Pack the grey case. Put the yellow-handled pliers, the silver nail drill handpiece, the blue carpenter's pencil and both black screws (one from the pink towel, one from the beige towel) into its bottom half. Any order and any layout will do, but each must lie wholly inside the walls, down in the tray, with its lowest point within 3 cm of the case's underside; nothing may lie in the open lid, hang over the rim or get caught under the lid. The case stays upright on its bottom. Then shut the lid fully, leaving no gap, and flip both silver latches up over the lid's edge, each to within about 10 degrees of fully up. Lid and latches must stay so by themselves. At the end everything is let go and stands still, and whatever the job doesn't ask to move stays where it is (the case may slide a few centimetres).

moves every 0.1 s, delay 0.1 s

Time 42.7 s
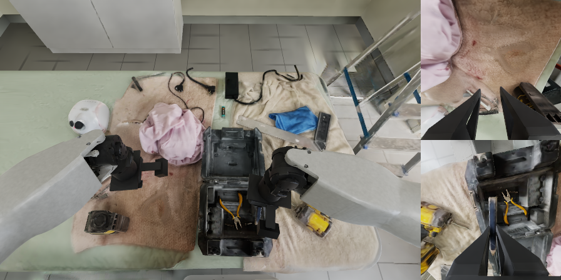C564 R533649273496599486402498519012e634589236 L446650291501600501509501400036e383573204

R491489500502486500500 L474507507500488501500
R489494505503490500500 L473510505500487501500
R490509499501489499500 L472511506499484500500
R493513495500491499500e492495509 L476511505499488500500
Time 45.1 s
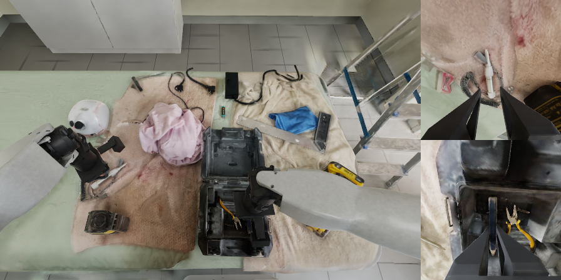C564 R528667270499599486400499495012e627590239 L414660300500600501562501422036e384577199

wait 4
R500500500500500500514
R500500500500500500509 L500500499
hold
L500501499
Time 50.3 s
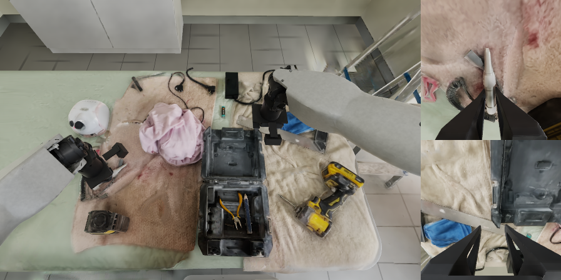C564 R544654336501600500400501503045e613572258 L415668298501600500566500425019e383576201

L504472502501503501500
L510463503502507501500
L523462503502512500500
L530471499502515500500
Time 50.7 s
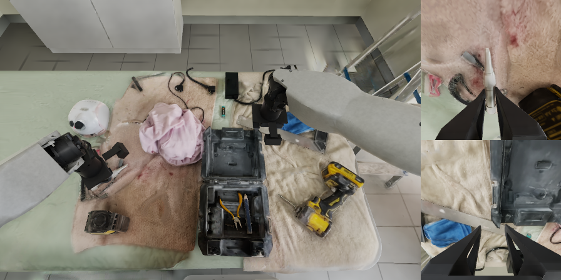C564 R544654336501600500400501503045e613572258 L418660296500600500561500421019e380568203

L523486496501512500500
L528490491499513499500
L531489492500515500500
L526487497501512500500
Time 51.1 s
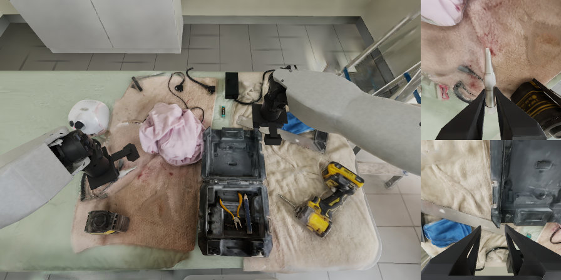C564 R544654336501600500400501503045e613572258 L427655293499600500545500411019e379564204

L529486499501513499500
L532490495501516500500
L525493495500512500500
L530495494500512499500
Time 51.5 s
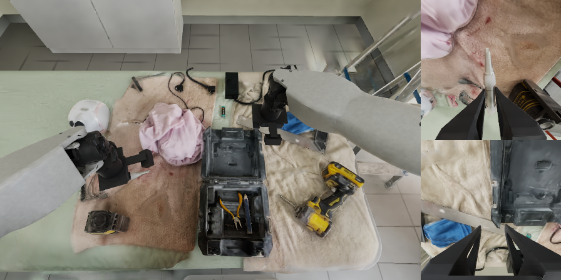C564 R544654336501600500400501503045e613572258 L438650292499600501527501404019e380563206

L533496494500515500500
L526496496500512500500
L531496496500513499500
L533497494501516500500
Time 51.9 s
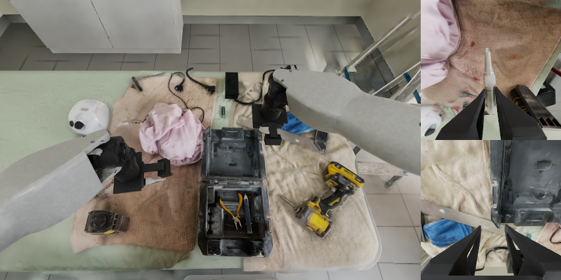C564 R544654336501600500400501503045e613572258 L449650289500600500510500400019e382564210

L526497495501512500500
L529497494500512499500
L532497493500515500500
L526497495500512500500
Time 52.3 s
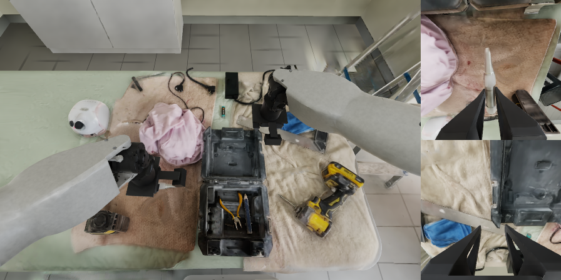C564 R544654336501600500400501503045e613572258 L459650286500600501491500400019e384565214

L530497495500513499500
L533497493500516500500
L526497494500512500500
L529497494500512499500
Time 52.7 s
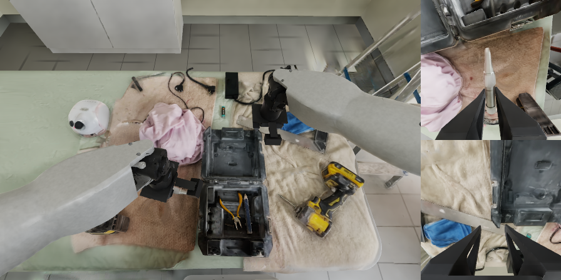C564 R544654336501600500400501503045e613572258 L470649284500600500472500404019e388566219

L533497493500516500500
L526497495500512500500
L530496495500513499500
L533497492500516500500
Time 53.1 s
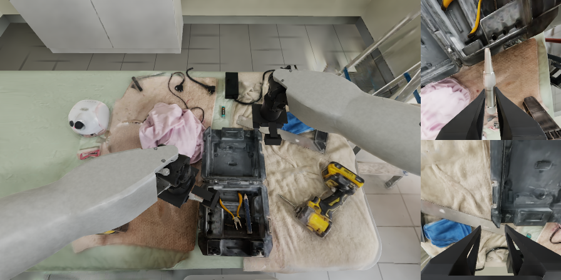C564 R544654336501600500400501503045e613572258 L481649282500600500455500410019e393568225

L526497495501512500500
L530497494500512499500e515511510
L533497492500516500500e518514512
L526499494500512500500
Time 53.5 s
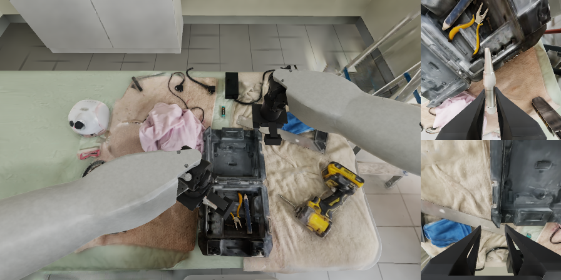C564 R544654336501600500400501503045e613572258 L491647280500600501439501420019e398570230

L530501489499513499500
L533501488499516500500
L525500492500512500500
L529497494501512499500
